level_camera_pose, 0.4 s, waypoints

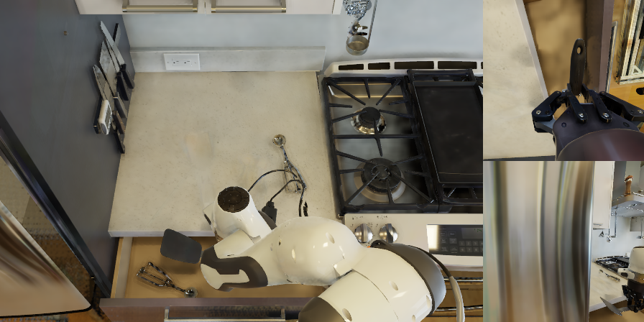R -27 1220 503, -2 100 3, -15 2 -99, 31. Camera 1245, 0 83 56, 100 0 0
R493805376498600503485502401031

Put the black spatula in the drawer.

R493840377500600500479500402000
